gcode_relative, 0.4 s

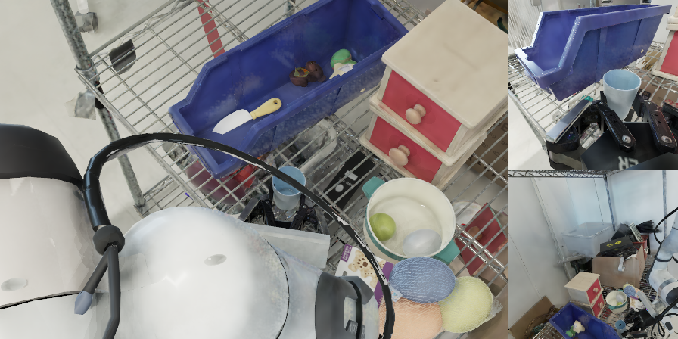R 606 31 28, 68 66 -31, 70 -72 0, 43. Camera 328 -250 885, 27 36 -89, 79 -61 0

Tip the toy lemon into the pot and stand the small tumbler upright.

G91 G1 X-2.6 Y-0.9 Z1.4 A0.0 B0.0 C0.0 S58.9
